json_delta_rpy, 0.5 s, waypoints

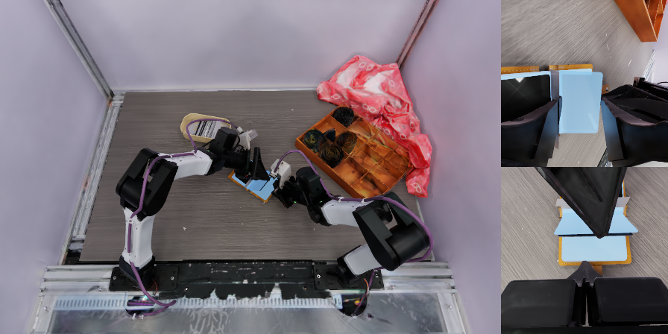R 270 -96 27, 50 69 -52, 80 -60 -1, 0. L 326 -55 39, 12 -82 -56, -38 -56 74, 55. Camera -158 -29 966, 49 1 -87, -1 -100 -2

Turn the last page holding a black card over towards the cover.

{"right": {"position": {"x": 15.8, "y": 13.6, "z": 3.4}, "rotation": {"roll": 1.4, "pitch": -1.8, "yaw": -0.5}}, "left": {"position": {"x": -0.2, "y": -6.8, "z": 5.9}, "rotation": {"roll": -5.5, "pitch": 2.5, "yaw": -0.6}, "grip": 0.73}}
